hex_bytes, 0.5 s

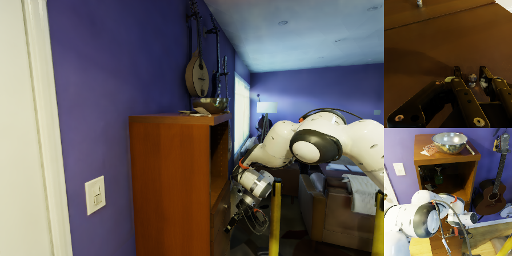R 164 617 862, -62 78 -13, -35 -42 -84, 28. Camera 643, 0 12 99, 100 2 0

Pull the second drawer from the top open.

8FB80377680080E7FEFFF
